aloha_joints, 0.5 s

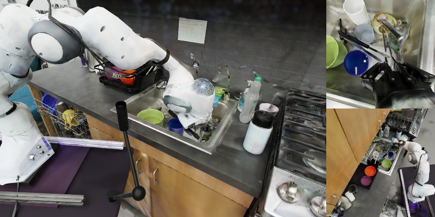R joints -94 48 13 -90 27 142 90, 720 164 97, 10 46 -88, 96 -28 -3, 21. Camera 594 -501 644, -5 84 -54, 100 7 1
[-1.637, 0.832, 0.233, -1.563, 0.468, 2.470, 1.579, 0.24]

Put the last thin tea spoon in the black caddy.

[-1.631, 0.830, 0.232, -1.560, 0.481, 2.436, 1.581, 0.24]
